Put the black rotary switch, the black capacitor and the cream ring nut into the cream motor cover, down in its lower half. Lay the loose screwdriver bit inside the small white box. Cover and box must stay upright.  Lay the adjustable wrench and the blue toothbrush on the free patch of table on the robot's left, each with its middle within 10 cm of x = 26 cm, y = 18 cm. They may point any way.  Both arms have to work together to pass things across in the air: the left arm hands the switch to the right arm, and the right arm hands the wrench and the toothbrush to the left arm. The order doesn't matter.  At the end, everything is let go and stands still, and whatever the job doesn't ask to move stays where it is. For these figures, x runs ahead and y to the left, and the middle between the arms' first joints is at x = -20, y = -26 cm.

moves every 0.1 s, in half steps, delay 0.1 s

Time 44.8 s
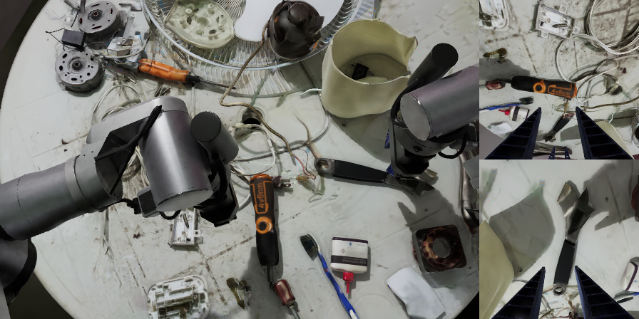C572 R569725321505600504497504400043e590652257 L495707301515599506469499595049e422648271

R504514492498512502500 L508500500500488500500e504484508
R500512492498508502500 L506498502500492500500
R502512494498510502500 L506498502498488500500
R502510494498508502500 L506500502498492500500
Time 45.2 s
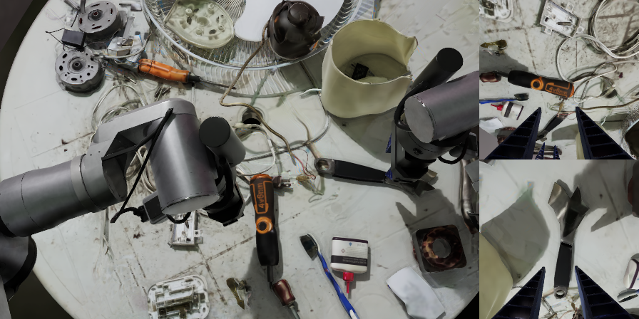C572 R570728319504600502488502401043e590653256 L496706301515599507460500592049e423646272

R500510494498506502500 L504500502500494502500
R500510494498508502500 L504500502500492502500
R500508494498506502500
R498506496498504502500 Le498484504
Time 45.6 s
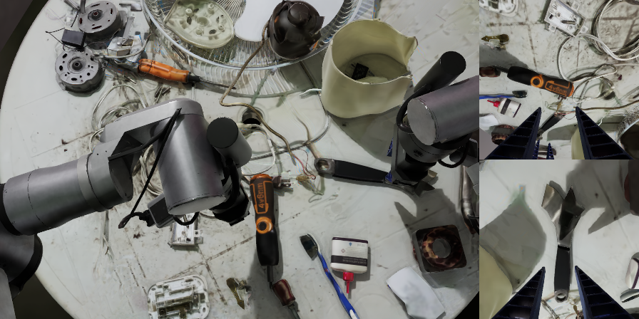C572 R570730318502600501484501401043e591654255 L497706301514599507456500590049e424646272

R498508496498506502500 Le496482504
R500508496498506502500
R500508494498506502500e508496498
R498504496
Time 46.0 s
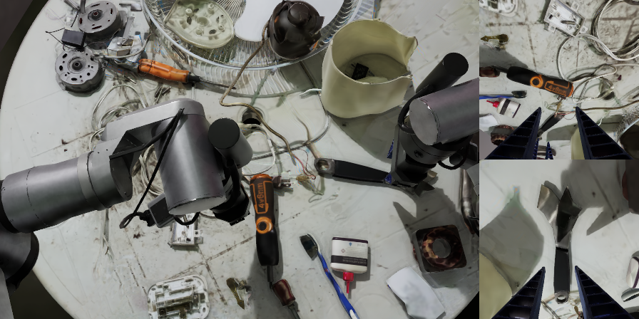C572 R570731317500600499480499402043e591654255 L497706301513599507456499590049e424644273

R506500500
hold
hold
hold
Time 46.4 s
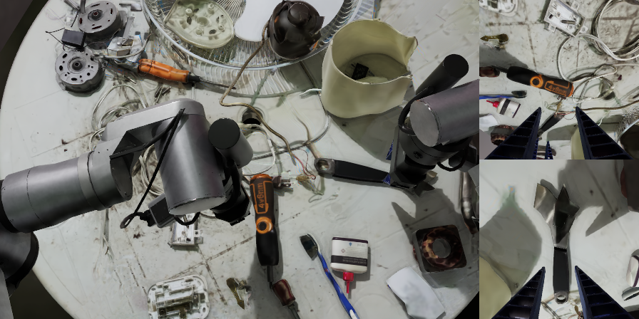C572 R570731317500600499480499402043e591654255 L497706301513599507456499590049e424644273

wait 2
R498522500
R494544498
R492548494
R498540494
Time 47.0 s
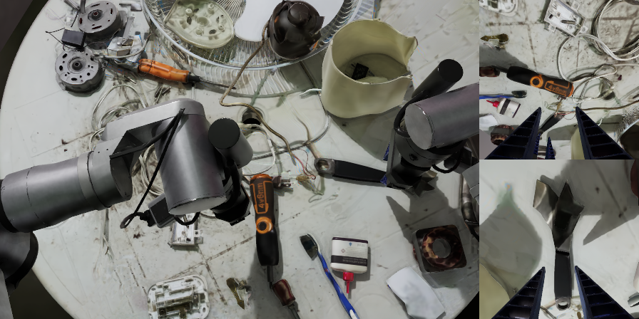C572 R570736318501600500479500402043e590655255 L497706301513599507456500590049e424644273

R500528496
R500524494
R498514496500498500460
R498506496500498500460
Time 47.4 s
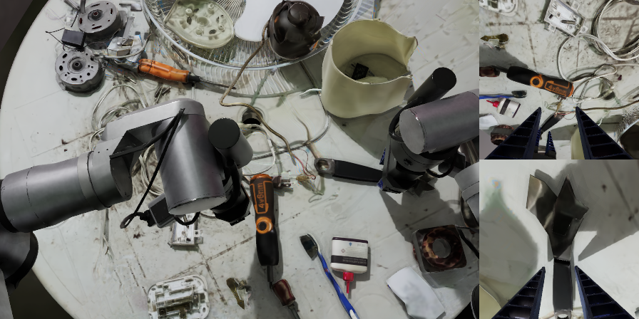C572 R570741317501600500479500402035e588657255 L497706301513599507456500590049e424644273

R498502498500498500472
R500502498500500500477
R500502498500500500477
R500502498500500500477
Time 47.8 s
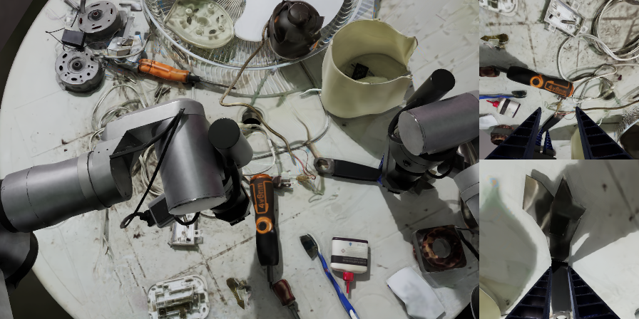C572 R569741317501600500480500402024e589657254 L497706301513599507456500590049e424644273

R517500483
R536498468
R538474468
R525448477
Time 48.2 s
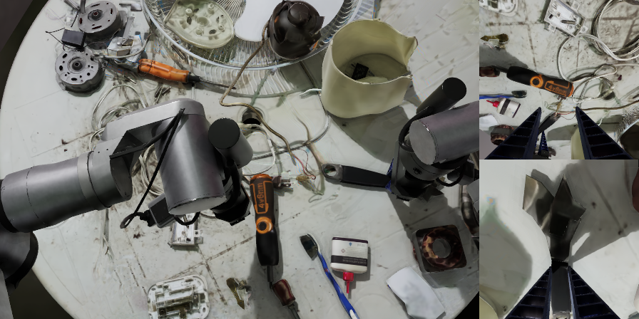C572 R575740312501600499480499402024e594656251 L497706301513599507456500590049e424644273

R510418493
R504404498
R498416506
R498434508
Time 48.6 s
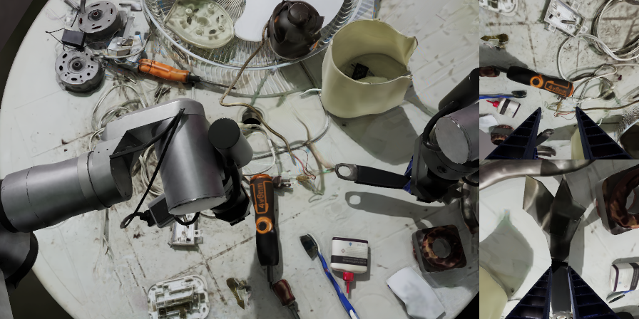C572 R577725310501600499480499402024e600652249 L497706301513599507456500590049e424644273

R498466502
R498486504
R498496502
R498496502
